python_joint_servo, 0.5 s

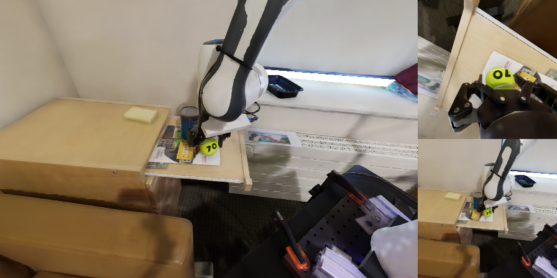R joints 4 38 5 -129 -13 167 28, 504 90 -20, 0 -1 -100, 16 99 -1, 86. Camera 140 356 407, 62 -45 -64, -54 -84 6
arm.servo_j([0.062, 0.666, 0.083, -2.255, -0.229, 2.916, 0.486])
arm.gripper.move(0.086)

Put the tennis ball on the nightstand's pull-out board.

arm.servo_j([0.051, 0.621, 0.094, -2.280, -0.224, 2.891, 0.480])
